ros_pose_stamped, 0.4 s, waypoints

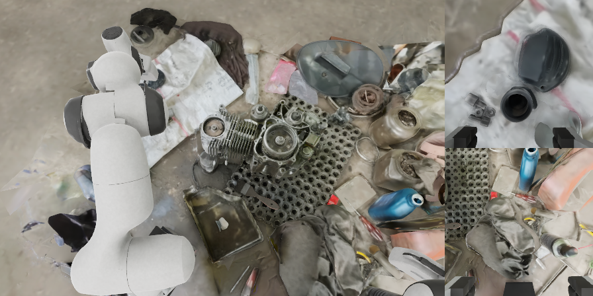R 329 -271 446, 1 -1 -100, 0 -100 1, 77. L 473 807 110, -1 0 -100, 48 -87 -1, 65. Camera 145 140 1113, 27 18 -95, 57 -82 0
right_pose: {position: {x: 0.3286, y: -0.2710, z: 0.4457}, orientation: {x: 1.000, y: -0.002, z: 0.004, w: 0.003}}
right_gripper: {position: 0.0775}
left_pose: {position: {x: 0.4726, y: 0.8073, z: 0.1104}, orientation: {x: -0.968, y: -0.250, z: 0.004, w: 0.003}}
left_gripper: {position: 0.0646}

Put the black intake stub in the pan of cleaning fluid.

left_pose: {position: {x: 0.4785, y: 0.8113, z: 0.0413}, orientation: {x: -0.967, y: -0.255, z: 0.003, w: -0.004}}
left_gripper: {position: 0.0661}
